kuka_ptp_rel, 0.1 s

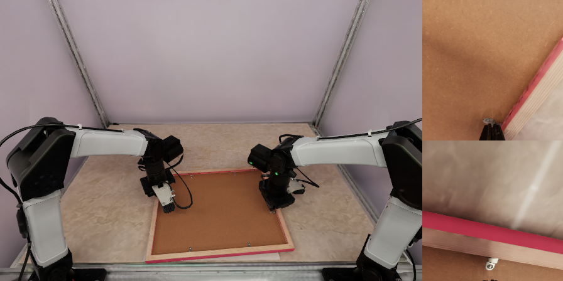R joints 44 99 64 -56 -1 114, 206 -197 43, -4 -2 -100, -94 -34 4, 0. L joints -40 109 75 -57 -1 111, 259 184 36, -2 2 -100, -49 87 3, 0. Camera -174 3 649, 77 0 -64, 0 -100 -1

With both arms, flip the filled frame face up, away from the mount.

R: PTP_REL {A1 -0.04, A2 0.02, A3 0.06, A4 -0.03, A5 0.00, A6 -0.02}
L: PTP_REL {A1 0.02, A2 -0.11, A3 -0.32, A4 0.31, A5 0.04, A6 0.06}
